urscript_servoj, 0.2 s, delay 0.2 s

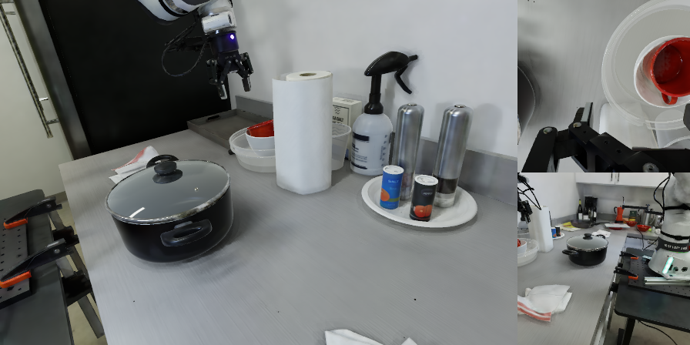R joints 14 36 -7 -88 -9 124 93, 707 59 223, 4 -18 -98, 98 18 1, 88. Camera 262 -668 396, 50 74 -44, 80 -59 -9
servoj([0.2411, 0.6224, -0.1284, -1.5375, -0.1632, 2.1640, 1.6145])
rq_move(0)

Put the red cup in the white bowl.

servoj([0.2432, 0.5966, -0.1291, -1.5762, -0.1637, 2.1683, 1.6125])
rq_move(1)
